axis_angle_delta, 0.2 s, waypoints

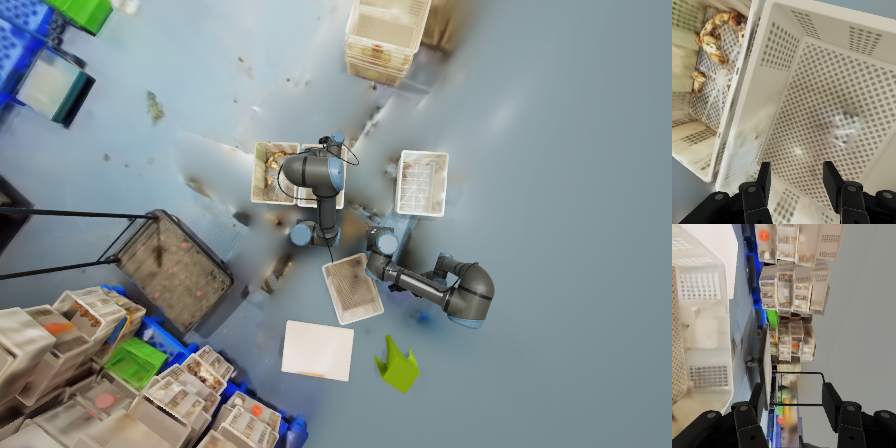R -326 -340 363, -40 92 0, 0 0 100, 56. L 489 192 318, -16 36 -92, 37 -84 -40, 50. Camera 85 6 1641, -1 4 -100, 9 -100 -4

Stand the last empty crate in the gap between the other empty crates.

right position: 0.0 0.0 0.0; gripper: 5.6
left position: -0.9 12.4 5.2; rotation: 0.00 0.00 1.00 14.8; gripper: 5.0
